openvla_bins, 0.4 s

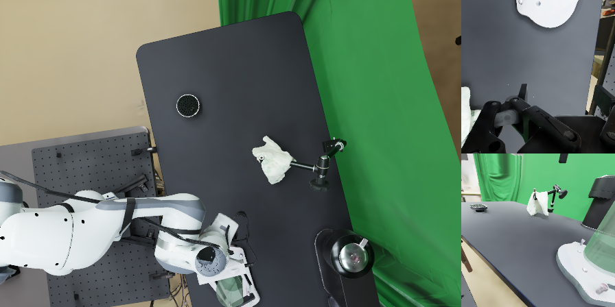R -55 258 1107, -2 5 100, -98 20 -3, 84. Camera 1379, 0 -4 -100

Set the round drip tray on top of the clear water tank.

121 92 134 127 129 138 255
